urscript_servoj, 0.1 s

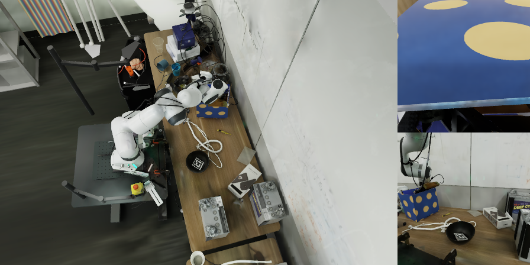R joints 15 54 22 -88 -9 150 -49, 598 446 147, 4 28 -96, -99 12 0, 75. Camera 378 -762 1980, 3 46 -89, 100 -8 0
servoj([0.2637, 0.9390, 0.3872, -1.5382, -0.1657, 2.6168, -0.8531])
rq_move(29)

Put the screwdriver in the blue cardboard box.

servoj([0.2324, 0.8741, 0.4180, -1.5805, -0.1464, 2.5956, -0.8644])
rq_move(28)
